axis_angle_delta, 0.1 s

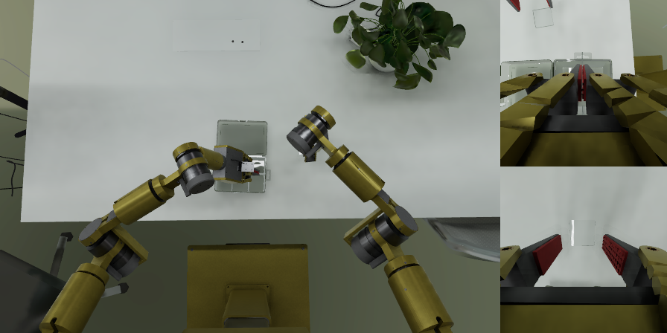R 579 -191 46, 1 -1 -100, -100 -10 -1, 60. L 486 -27 88, -2 -46 -89, -100 6 -1, 1. Camera 323 -14 1356, 14 0 -99, -1 -100 0

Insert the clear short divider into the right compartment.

right position: 0.0 0.0 0.0; gripper: 6.1
left position: -0.2 0.0 -0.1; rotation: 0.94 -0.20 -0.26 0.3; gripper: 0.0
